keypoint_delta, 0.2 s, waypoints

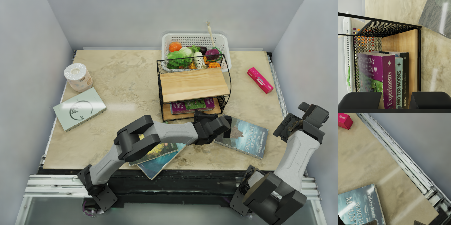R 467 811 324, 35 84 41, 76 0 -65, 60. L 129 868 479, 15 51 85, 6 85 -52, 8. Camera 939, 0 87 49, 100 -1 0

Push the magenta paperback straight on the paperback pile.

R500500500500500500500500500 L502498491498500501497500501
